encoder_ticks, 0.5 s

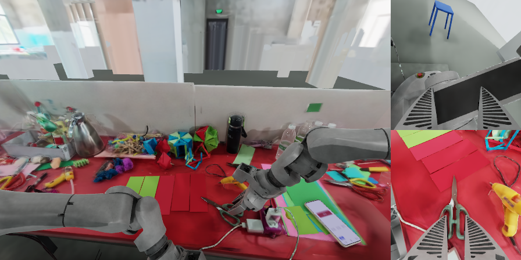R joints 47 -71 -118 -132 85 -47 -9, 428 -119 45, 24 35 -91, 84 -55 1, 37. L joints -6 63 97 -136 -39 38 -45, 110 -6 2, -51 -51 -69, -86 32 39, 100. Base. Camera 42 26 612, 87 0 -49, 0 -100 -1
2588,1245,705,548,3016,1509,1950,37,1981,2767,3150,496,1610,2484,1533,100,0,0,2048

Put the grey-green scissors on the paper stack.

2552,1273,697,568,3022,1541,1914,39,1981,2767,3150,496,1610,2484,1533,100,0,0,2048
